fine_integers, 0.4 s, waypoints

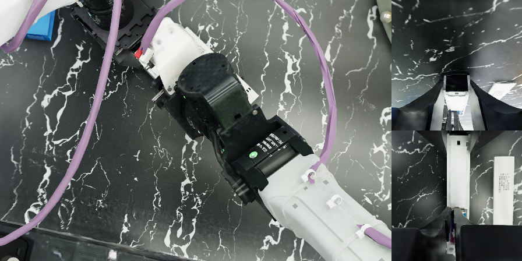R 285 46 40, 40 61 -68, 84 -55 1, 6. L 338 115 15, -7 -11 -99, 84 -55 0, 28. Camera 143 -9 767, 13 3 -99, 22 -98 0
28518,4556,3951,-22704,-12340,-9890,627,33802,11530,1507,27054,14649,-1780,2838

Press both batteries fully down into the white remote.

27414,2938,1626,-23394,-12590,-8888,0,33943,13543,-695,27650,15263,-1156,1822
